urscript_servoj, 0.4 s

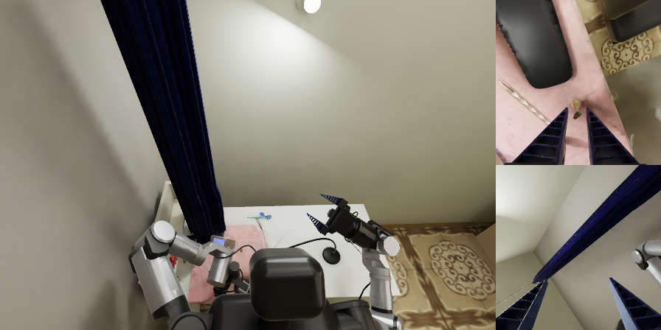R joints -12 -34 -25 -105 -141 65 -22, 383 -205 437, 44 81 38, -55 58 -60, 84. L joints 79 164 63 -130 66 51 100, 239 152 26, 0 -2 -100, -90 43 -1, 26. Camera -96 56 1184, 68 -2 -73, -5 -100 -1
servoj([-0.2124, -0.5913, -0.4279, -1.8319, -2.4550, 1.1355, -0.3803]) # right
rq_move(48) # right
servoj([1.3825, 2.8669, 1.0963, -2.2765, 1.1540, 0.8903, 1.7516]) # left
rq_move(190) # left

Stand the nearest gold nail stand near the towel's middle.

rq_move(46) # right
servoj([1.3915, 2.8680, 1.1015, -2.2684, 1.1524, 0.8912, 1.7553]) # left
rq_move(204) # left
